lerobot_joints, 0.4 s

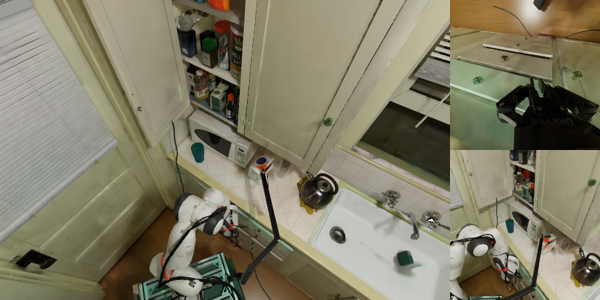R joints -45 28 -10 -136 -124 166 120, 262 -392 -166, 1 -48 -88, 78 55 -29, 20. Camera -208 -160 1372, 55 -19 -81, -33 -95 0
{"j1.pos": -45.5, "j2.pos": 27.7, "j3.pos": -10.1, "j4.pos": -136.2, "j5.pos": -123.9, "j6.pos": 166.0, "j7.pos": 119.7, "grip.pos": 23}

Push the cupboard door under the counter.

{"j1.pos": -40.0, "j2.pos": 25.0, "j3.pos": 0.7, "j4.pos": -137.7, "j5.pos": -123.5, "j6.pos": 158.3, "j7.pos": 134.1, "grip.pos": 23}
